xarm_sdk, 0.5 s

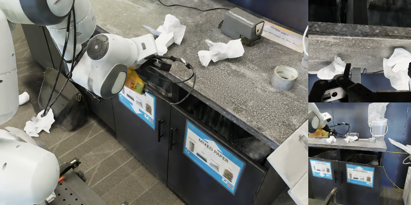R 632 164 75, 79 9 -61, -10 99 1, 88. Camera -28 -452 752, 51 50 -70, 70 -72 0
arm.set_servo_cartesian([631.6, 163.8, 75.3, 178.7, 52.3, -175.1])
arm.set_gripper_position(850)

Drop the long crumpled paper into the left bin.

arm.set_servo_cartesian([719.0, 258.9, 110.7, 180.3, 52.1, -168.4])
